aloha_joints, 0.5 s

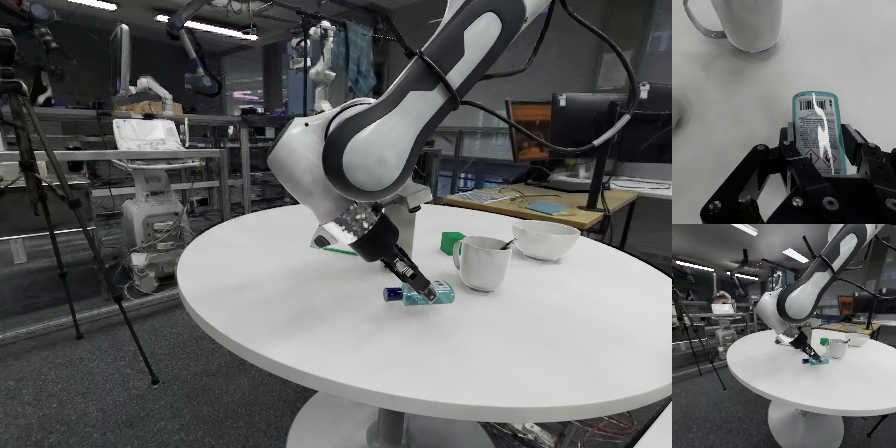R joints 27 41 10 -99 -29 98 -17, 455 208 49, -24 -66 -71, -94 34 0, 49. Camera 84 629 307, 81 -52 -26, -54 -84 3
[0.478, 0.714, 0.174, -1.724, -0.505, 1.703, -0.303, 0.56]

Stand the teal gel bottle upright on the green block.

[0.278, 0.218, 0.185, -1.967, -0.370, 1.776, -0.579, 0.10]
